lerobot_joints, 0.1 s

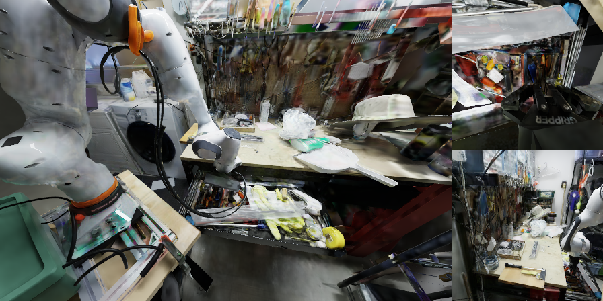R joints -26 25 -6 -141 25 153 -83, 344 -213 -120, -11 22 -97, -44 87 25, 15. Camera 30 -523 442, 64 49 -59, 59 -81 -2
{"j1.pos": -25.7, "j2.pos": 25.3, "j3.pos": -6.0, "j4.pos": -140.5, "j5.pos": 25.0, "j6.pos": 153.4, "j7.pos": -82.7, "grip.pos": 17}

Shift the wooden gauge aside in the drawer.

{"j1.pos": -25.6, "j2.pos": 25.5, "j3.pos": -6.2, "j4.pos": -140.3, "j5.pos": 24.9, "j6.pos": 153.4, "j7.pos": -82.6, "grip.pos": 3}
